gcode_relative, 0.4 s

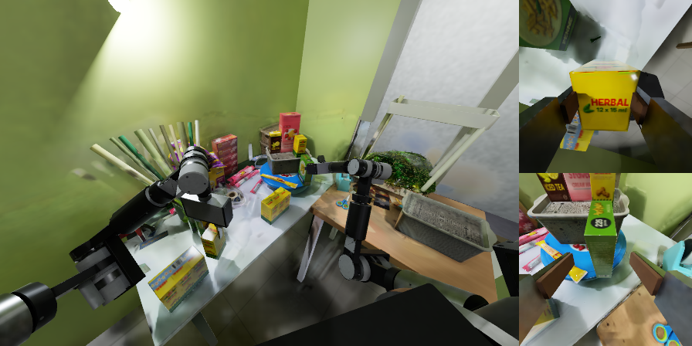R 728 -440 198, 84 -7 -55, -8 -100 0, 66. L 504 52 152, 0 0 -100, -53 -85 0, 42. Base. Head -14 34. Camera 128 -12 643, 80 -20 -57, -25 -97 0

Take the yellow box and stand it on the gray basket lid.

T1 G91 G1 X0.1 Y0.0 Z0.3 A0.0 B0.0 C0.0 S65.3
T2 G91 G1 X0.9 Y-0.3 Z1.6 A-0.4 B0.1 C2.0 S36.8
